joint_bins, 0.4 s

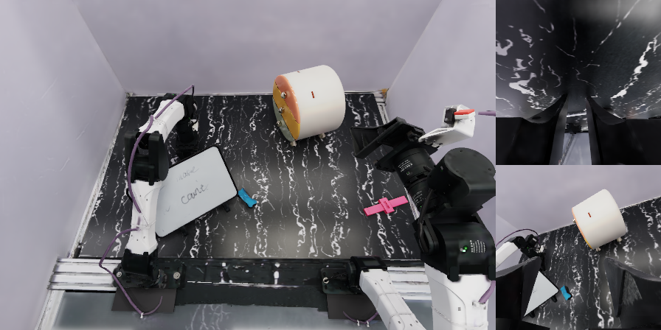R joints 4 41 71 -36 -5 29, 236 -250 419, 98 16 -10, 10 -88 -46, 87. L joints -7 144 125 -81 2 -12, 406 243 13, -16 -1 -99, 7 -100 0, 25. Camera -101 -6 865, 50 3 -87, 3 -100 -2

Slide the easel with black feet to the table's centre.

128 128 128 128 128 128 255 128 128 128 127 128 128 76
